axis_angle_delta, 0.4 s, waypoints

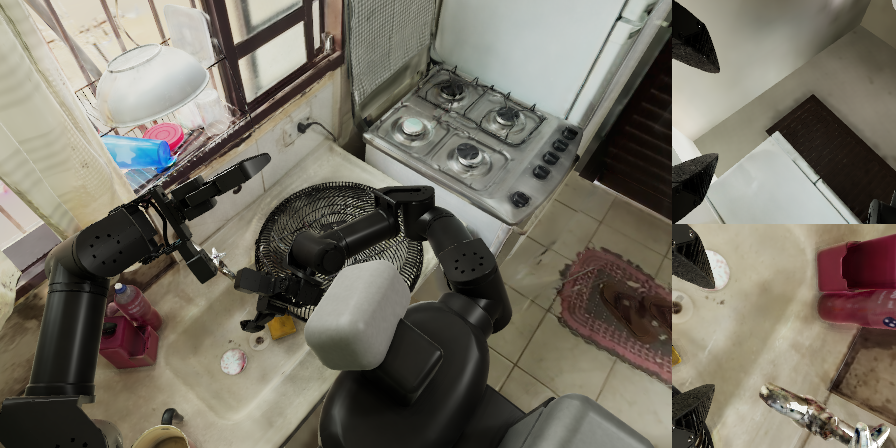R 467 -7 191, 63 26 -73, 54 -82 17, 92. L 379 -102 727, -37 -90 24, 60 -42 -68, 80. Camera -43 214 1265, 38 -43 -82, -75 -66 0

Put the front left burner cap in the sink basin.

right position: 3.6 -11.4 9.4; rotation: -0.57 -0.81 -0.14 19.0
left position: 0.0 0.0 0.0; gripper: 8.0
